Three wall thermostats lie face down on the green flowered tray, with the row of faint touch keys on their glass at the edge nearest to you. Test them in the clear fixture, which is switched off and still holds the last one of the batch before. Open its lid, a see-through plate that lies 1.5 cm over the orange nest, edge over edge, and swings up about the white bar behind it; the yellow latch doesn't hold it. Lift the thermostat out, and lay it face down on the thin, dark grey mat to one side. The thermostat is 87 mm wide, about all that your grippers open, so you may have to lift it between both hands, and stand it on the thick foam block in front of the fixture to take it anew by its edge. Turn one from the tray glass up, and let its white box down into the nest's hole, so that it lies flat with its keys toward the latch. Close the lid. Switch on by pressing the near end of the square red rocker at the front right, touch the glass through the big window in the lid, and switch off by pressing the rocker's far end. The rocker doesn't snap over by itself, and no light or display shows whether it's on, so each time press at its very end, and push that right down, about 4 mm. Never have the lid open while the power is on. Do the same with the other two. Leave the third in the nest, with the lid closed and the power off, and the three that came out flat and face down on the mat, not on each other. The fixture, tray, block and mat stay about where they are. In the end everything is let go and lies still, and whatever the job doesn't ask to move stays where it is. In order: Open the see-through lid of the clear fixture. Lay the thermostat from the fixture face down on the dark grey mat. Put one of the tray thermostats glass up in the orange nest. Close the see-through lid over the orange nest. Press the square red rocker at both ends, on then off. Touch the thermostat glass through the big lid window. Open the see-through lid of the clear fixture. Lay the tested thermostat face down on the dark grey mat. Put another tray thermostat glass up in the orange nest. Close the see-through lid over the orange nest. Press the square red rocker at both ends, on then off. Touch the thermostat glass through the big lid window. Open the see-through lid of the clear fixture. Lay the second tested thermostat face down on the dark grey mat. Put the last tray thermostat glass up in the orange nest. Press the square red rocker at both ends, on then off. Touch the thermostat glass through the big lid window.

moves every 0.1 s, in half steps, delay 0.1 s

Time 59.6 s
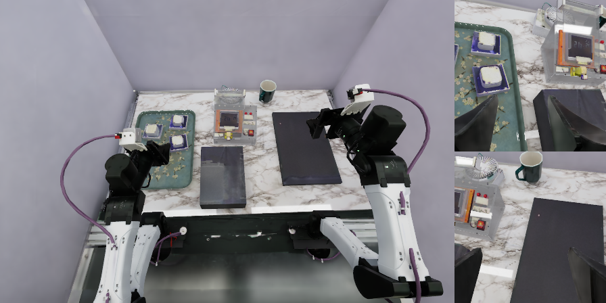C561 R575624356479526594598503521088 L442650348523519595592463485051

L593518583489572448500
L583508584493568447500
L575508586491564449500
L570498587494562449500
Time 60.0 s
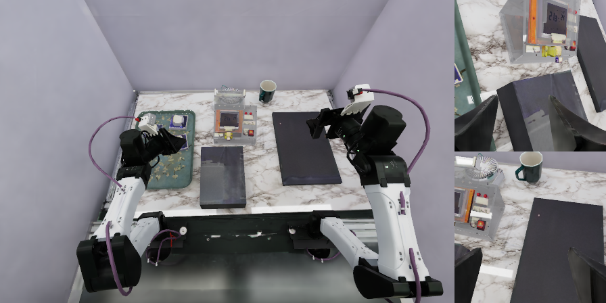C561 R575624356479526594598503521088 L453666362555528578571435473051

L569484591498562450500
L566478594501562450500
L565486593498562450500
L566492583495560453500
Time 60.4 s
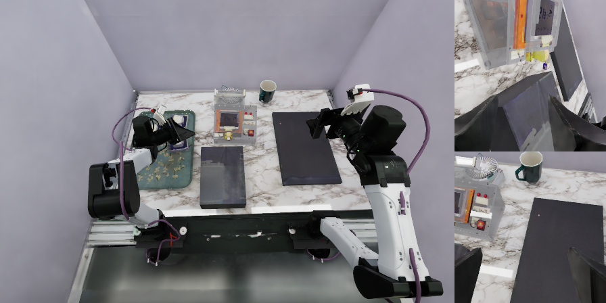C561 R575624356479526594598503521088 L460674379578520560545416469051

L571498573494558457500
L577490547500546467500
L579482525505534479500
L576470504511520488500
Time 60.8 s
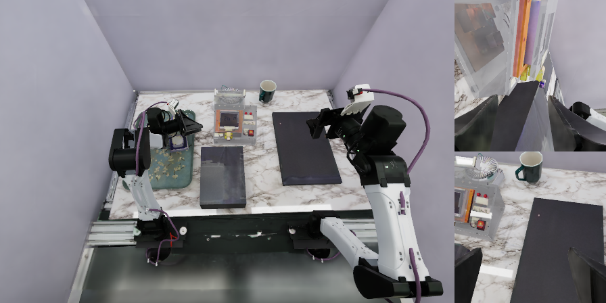C561 R575624356479526594598503521088 L471681389591509541522407471051

L571462501513514494500
L545464505513506496500
L523472511511502498500
L508476515510498499500
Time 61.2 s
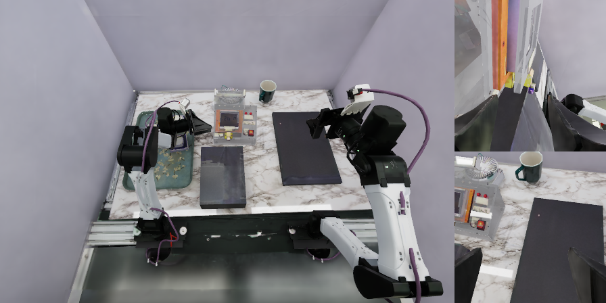C561 R575624356479526594598503521088 L479679387594506535518407467051

L503478516509498498500
L502478514509498498500
L504478513509500498500
L502482511507500499500
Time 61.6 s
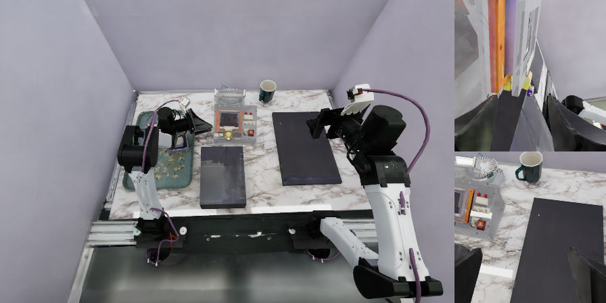C561 R575624356479526594598503521088 L479678388593504536518408466051

L504490507
L503498503
hold
hold
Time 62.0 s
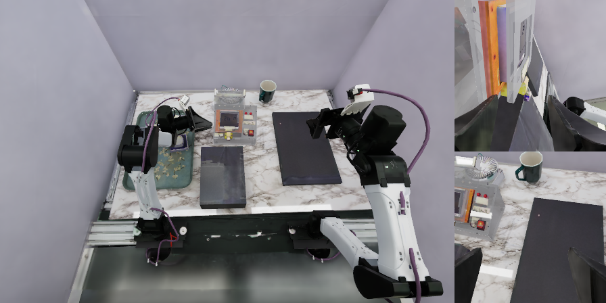C561 R575624356479526594598503521088 L480677389593503536517408464051

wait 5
R483508505490494519488 L508500503500498500500
R466518510480488540488 L517500507500496500500
R450524513471482558491 L525500507500494500500
R444528515465480569500 L527500506500494500500
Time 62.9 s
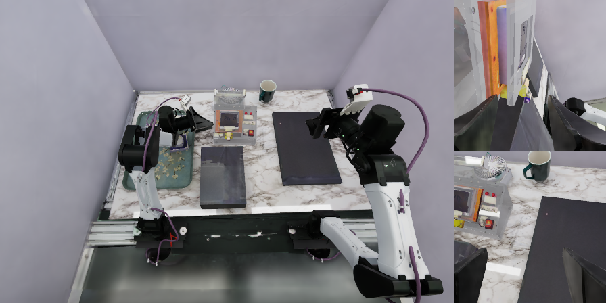C561 R571626357471529591596515525076 L482677390593504537518408464051

R443524514464480573500 L527500506500494500500
R439516510466480576500 L524500505
R436512509468478578500 L520494501
R436510509468478578500 L517490498
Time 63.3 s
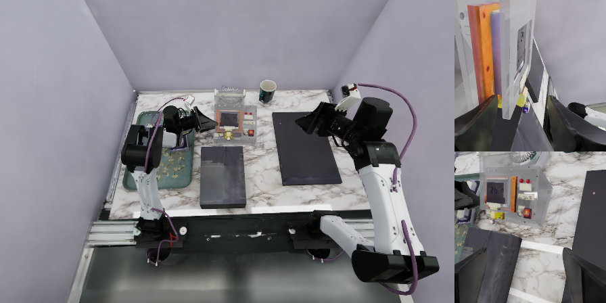C561 R562633359453535581582550526076 L486677390592504538518408464051

R438510515468478578500 L509472492496498501500
R440508517468480578500 L505456485493498501500
R441504515470480578500 L503426479482500500500
R443498514472480576500 L504394472473504500500
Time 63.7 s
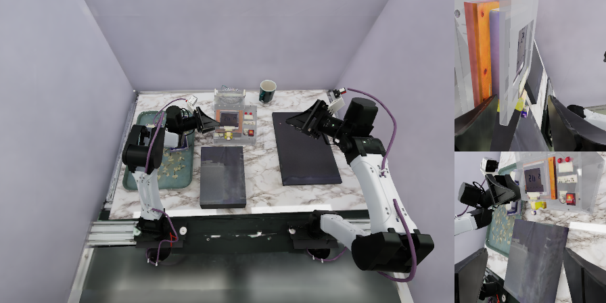C561 R553639362435530570557580518076 L488676389592506538519407469051

R441494515473478578500 L504372475467500500500
R440490514473478578500 L504358480466496498500
R438490512475476577500 L502356490465490497500
R439486510475476577500 L500360497465486497500
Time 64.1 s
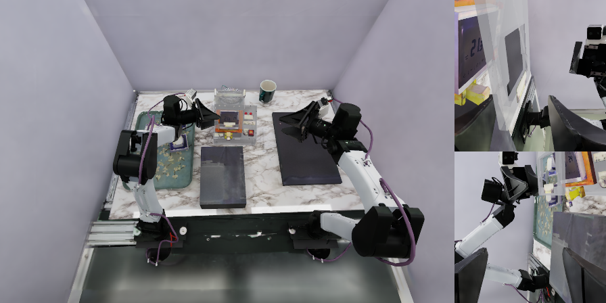C561 R545644364423517561524597503076 L488660388592513538520403485051

R459472505489482556500 L501366510463484495500
R479462500500490535500 L500370521465482497500
R493452495509494519500 L498376531463480495500
R497458494512496511500 L498380537463478495500
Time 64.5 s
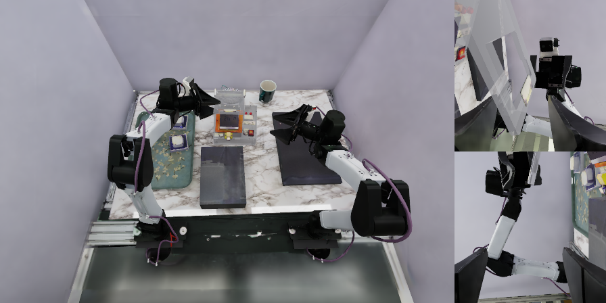C561 R540644366417505555502600495076 L489643393589518542519402504051

R499474493508498506500 L498394545463480495500
R500482494506498503500 L499412552459482494500
R499488496 L499442552458486495500
R500494497 L497464548458486495500
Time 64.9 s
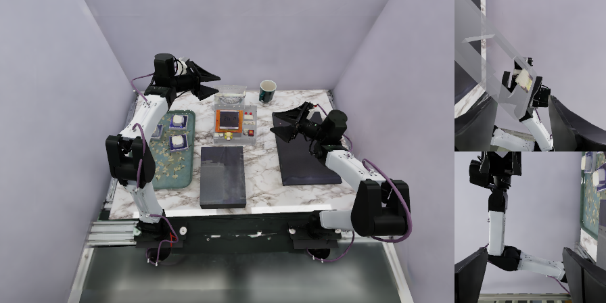C561 R539642365416501554500600497076 L489625402585521548515403516052

R500494497 L494476538462488494500
R501496499 L491480535468490494500
L472486525475492496500
L454488517480494496500
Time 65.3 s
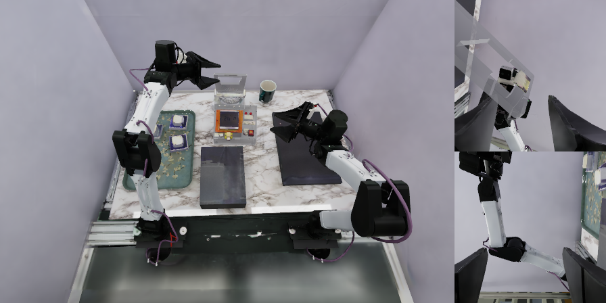C561 R539641365416501554500600498076 L489622409583526549512405530052

L426494505487496498500
L401496498493498498500
L400512469
L415526439
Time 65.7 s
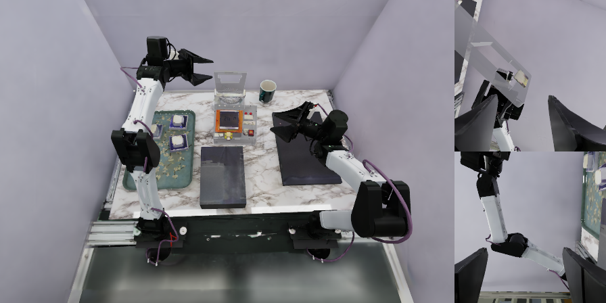C561 R539641365416501554500600498076 L477622412580528552509407536052

L454542410511512512537
L481524396531516523537
L504508405557520540527
L508510420570520550500
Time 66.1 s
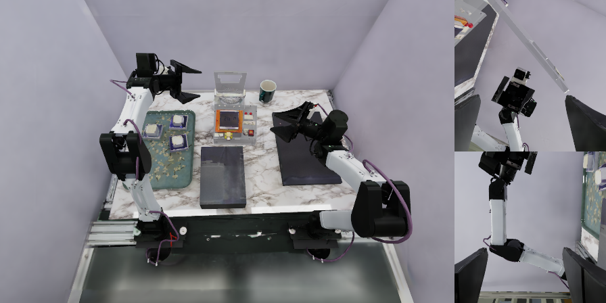C561 R539641365416501554500600498076 L470634401579536550517409538088

L512528435575518562500
L511548447573516566500
L505558452573514569500
L502556458574512570500
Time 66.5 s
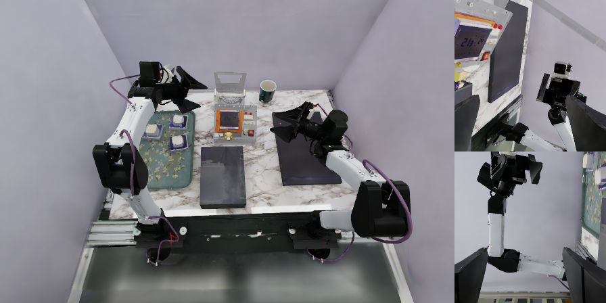C561 R539641365416501554500600497076 L474642392573542554545411509088

L502550463574508570500
L503546470574506570500
L514542485568496573500
L521542500561488574500
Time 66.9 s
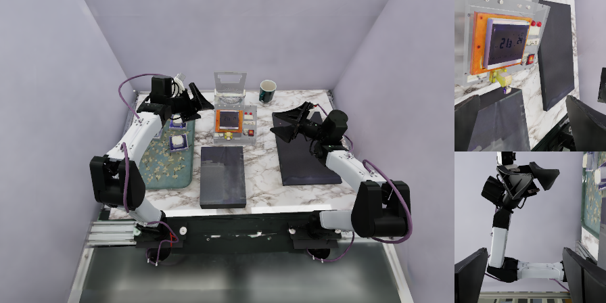C561 R539641365416501554500600497076 L477653385562548563571431483088

L534542517553474576500
L538544527546462577500
L532542538539456567500
L522550548531456558500
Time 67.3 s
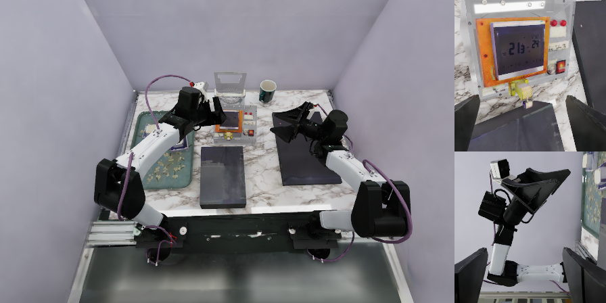C561 R539641365416501554500600498076 L490660384541550576590463476088

L507552561522462542500
L506534567518472526500
L513508571518480511500
L526498568517488504500
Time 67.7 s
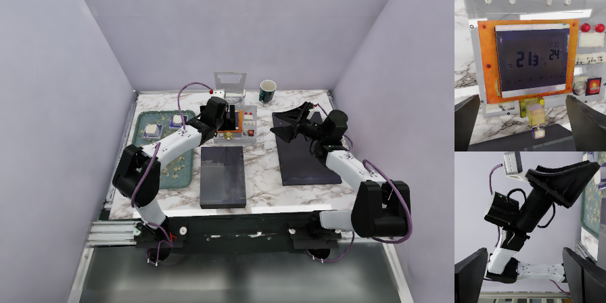C561 R539641365416501554500600498076 L494672391520554582598482488088

L522490548514494501500
L511488527510496499500
L501482513508498500500
L498476510509498498500
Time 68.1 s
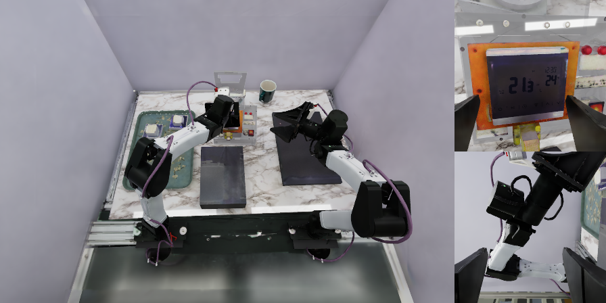C561 R539641365416501554500600498076 L497674396518552584598483489088

L498478510509498498500
L498480510507498499500
L498482507507498499500
L497484506
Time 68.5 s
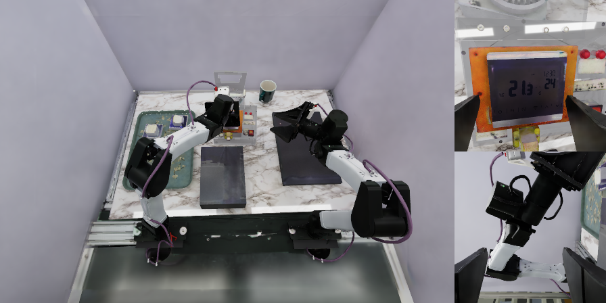C561 R539641365416501554500600498076 L497672397518550585598483490088

L497488503
L497492500
L499494499
L499496499
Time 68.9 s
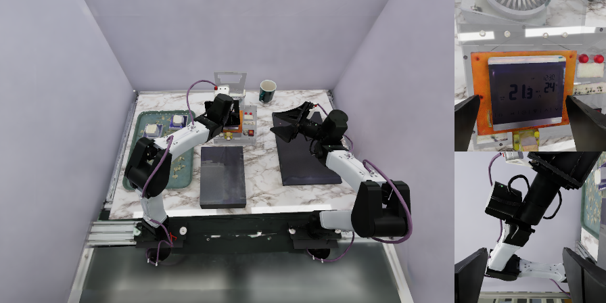C561 R539641365416501554500600498076 L497671398518549586598483490088

L499496499
L499496499
L499496499
L499496499
L499496499
L499496499
L499496499
L499496499
L499496499
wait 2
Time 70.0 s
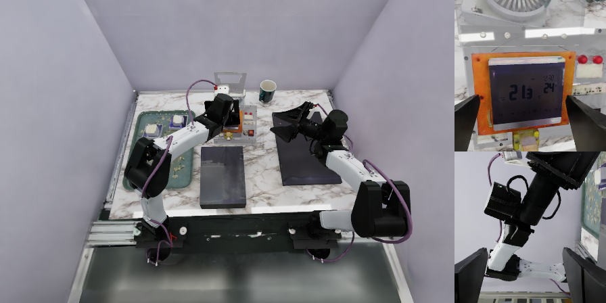C561 R539641365416501554500600498076 L497671398518548586598483489088

hold
L499504499
L499504499
L500512500497500503500
L500520500
L500528500494500503500
L500536500493500504500
L501544501491500505500
L501548501490500507500
L501550501490500507500
L505548506493502504500
L508548509494502503500
L512544513497502503500
L515540516500502500500
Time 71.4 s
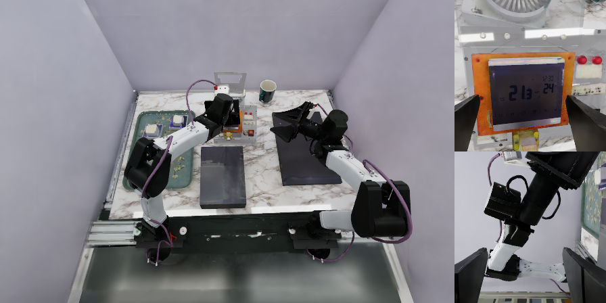C561 R539641365416501554500600498076 L497671398518548586598482489088

L513540515
L512538511
L510540508494502503500
L507542505493502504500
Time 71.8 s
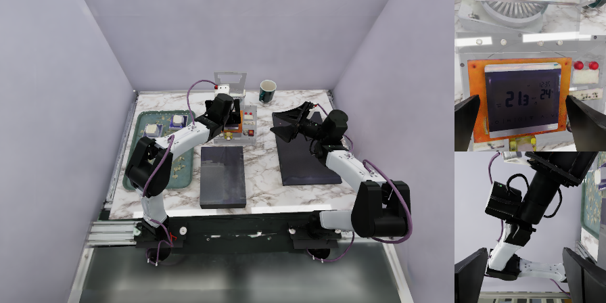C561 R539641365416501554500600498076 L498670399519545587598481489088

L507544505493502504500
L507544505493502504500
L506538503494502503500
L504522502
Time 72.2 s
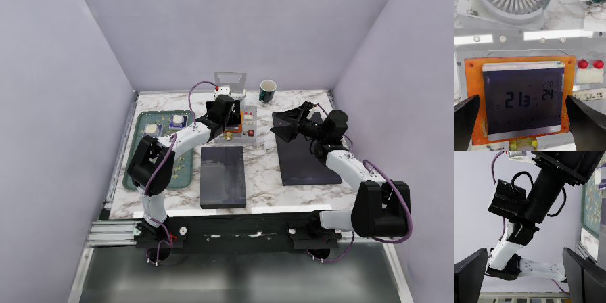C561 R539641365416501554500600498076 L498676400518548586598483489088

L504502502
L503494500
L500496500
hold
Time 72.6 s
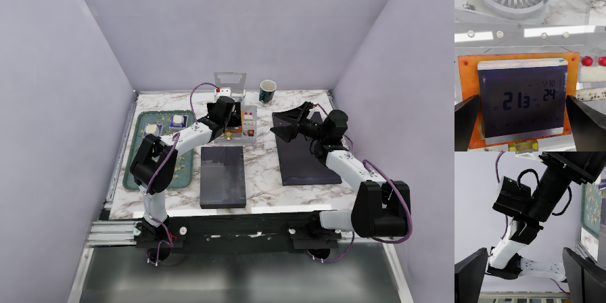C561 R539641365416501554500600498076 L499676400519548586598482489088

hold
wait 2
L507498496499504499500
L514498495499508496500
L520496493497512494500
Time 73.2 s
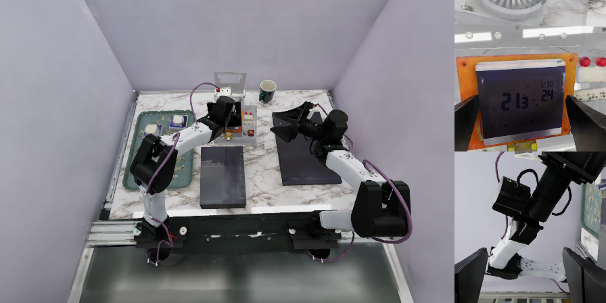C561 R539641365416501554500600498076 L499676400520548585598482488088

L516496494499510496500
L522496494499512493500
L527494492498514491500
L532492490498516489500
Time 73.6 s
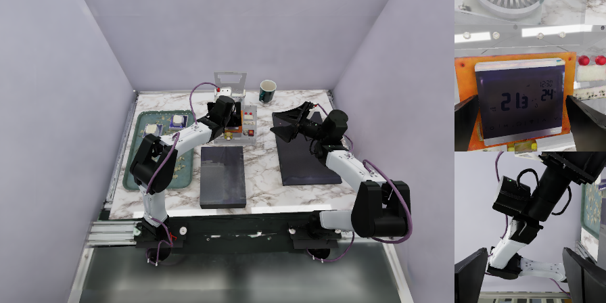C561 R539641365416501554500600498076 L499676400521548585597482486088

L536492489498518489500
L534492490498516489500
L533492489499514490500
L532492490499514490500
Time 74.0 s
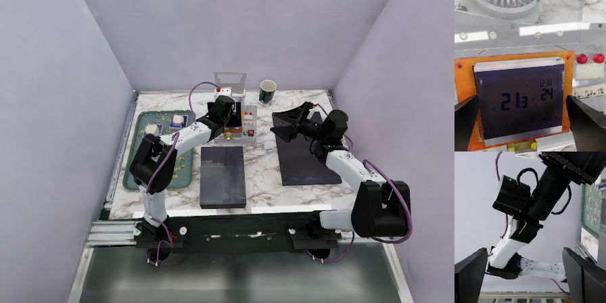C561 R539641365416501554500600498076 L500676400523549584597481484088

L532490490499512490500
L533490489499514490500
L532490490499512490500
L532490490499512490500
L532492490499512490500
L527504489500504494500
L525518486501498499500
L522528486501492504500
L519538485502486509500
L518542487499484514500
L519544488498486518500
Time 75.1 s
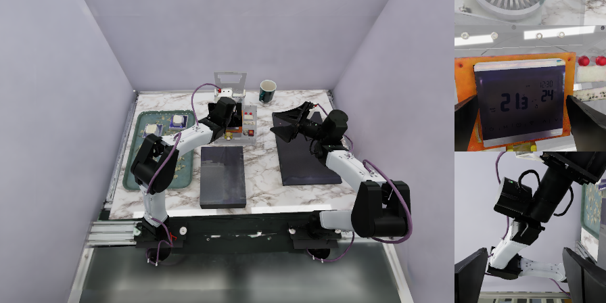C561 R539641365416501554500600498076 L500677400517546587598485489088

L519546488496488522500
L519548488493488525500
L516548488490490525500
L515546487490492525500
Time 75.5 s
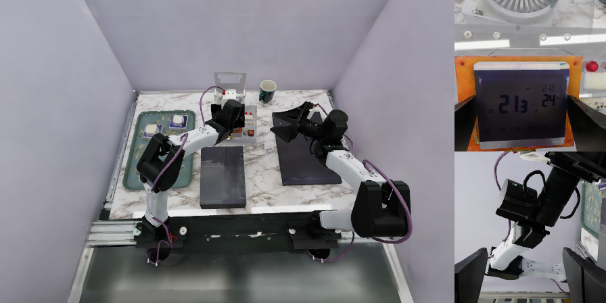C561 R539641365416501554500600498076 L500678401506545589600495496088

L508544488489496521500
L502542487489498515500
L498534489489498512500
L496526490488498514500
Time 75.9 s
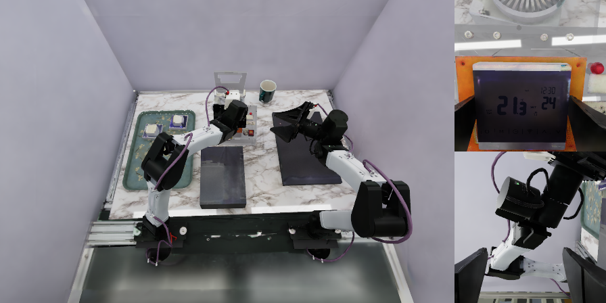C561 R539641365416501554500600498076 L500679401502545589600500498088

L493518493489496515500
L492508494491496517500
L492508494492496515480
L492510494494496514480
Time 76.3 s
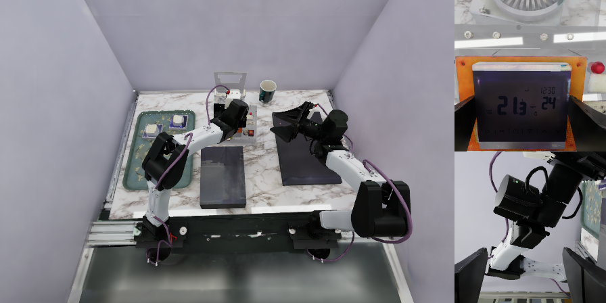C561 R539641365416501554500600498076 L500679401501547588600502498087

L492510494494496511483
L495510494495496510482
L495510494495496510482
L492510494495496510490
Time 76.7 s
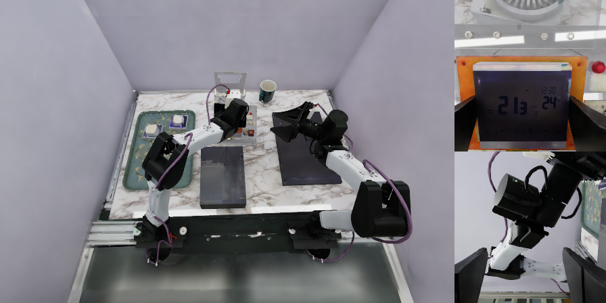C561 R539641365416501554500600498076 L500679401500548588600502498087

L493510495495496510490
L493510495497498508490
L493510495497498508490
L493512495497498506490
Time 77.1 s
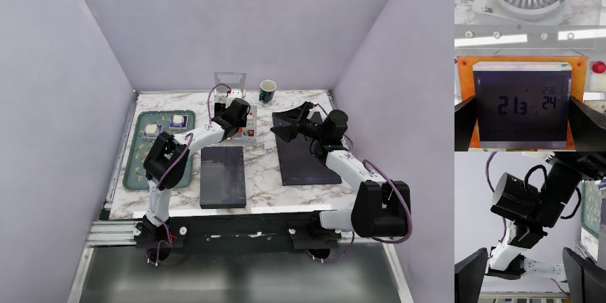C561 R539641365416501554500600498076 L500678401499548588600504499087

L493512495
L493512495
L493512495
L493512495
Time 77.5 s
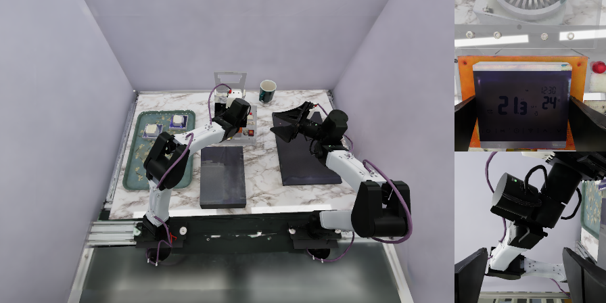C561 R539641365416501554500600498076 L500678401498548588600505500087

L493512495
L493510495
L493510495
L494510497
L493510495
L494510497
L494510497
L494510497
L494510497
L494510497
L494510497
L494508497
L497504497499502499490
L497500497497504494490
L497496497499506490490
L496494496498508486490
L496490496498508483490
L502486493498510480490
L502480493500510479490
L503476492498510477490
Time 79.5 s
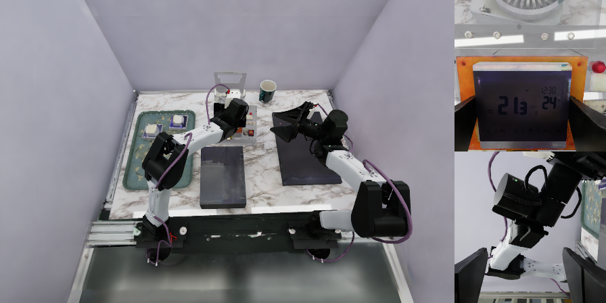C561 R539641365416501554500600498076 L500679401502548588600500497087

L502476493498510480490
L503478492500510482490
L503478492499508484490
L503480492499508487490
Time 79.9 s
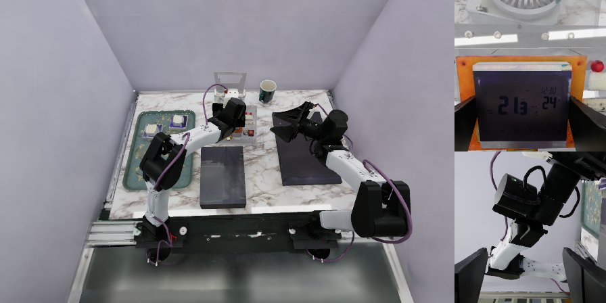C561 R539641365416501554500600498076 L500678401505548587600497496087

L503480492501506489490
L503480492501506489490
L503480492501506489490
L503480492501506489490
L500480494500508482490
L499478496500510476490
L499476496499514469490
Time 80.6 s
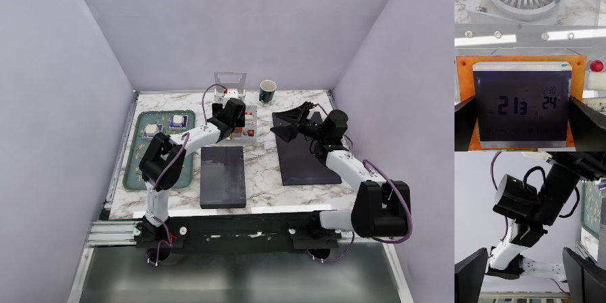C561 R539641365416501554500600498076 L500678401506548587600495495087

L497474497499516466490
L497474494499518460490
L497472494499518457490
L497470494501520456490
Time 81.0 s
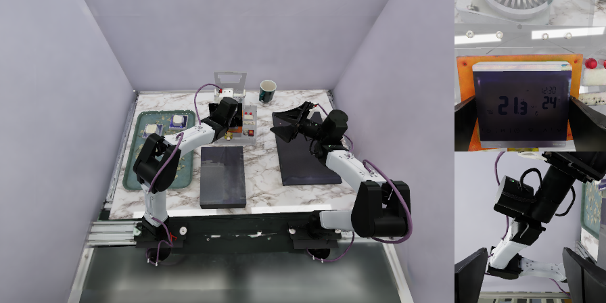C561 R539641365416501554500600498076 L499677400517547586598483490087

L497470494500520455490
L495470494500522452490
L495470494500522449490
L495470494500522446490
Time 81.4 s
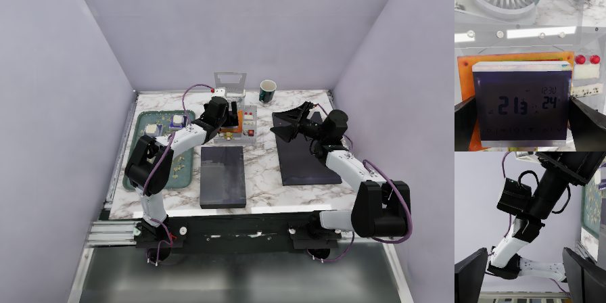C561 R539641365416501554500600498076 L498675399532544584593467481087

L493468495500522443490
L492458494498520448490
L490448492500520452490
L492438491501518456490
